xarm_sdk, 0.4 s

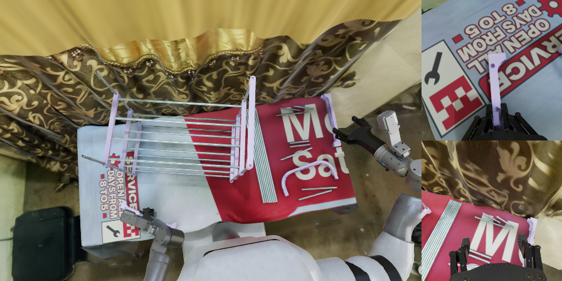R 369 -437 301, 77 29 -56, 37 -93 1, 72. L 177 339 29, 35 56 -75, 86 -52 2, 13. Camera 197 44 1136, 22 -3 -98, -15 -99 0
right.set_servo_cartesian([368.7, -437.2, 300.6, 178.6, -55.6, 22.6])
right.set_gripper_position(850)
left.set_servo_cartesian([177.3, 338.6, 29.4, 178.8, -41.2, 59.6])
left.set_gripper_position(149)

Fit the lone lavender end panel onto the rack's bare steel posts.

left.set_servo_cartesian([175.8, 374.7, 124.2, 173.7, -55.4, 56.7])
left.set_gripper_position(0)
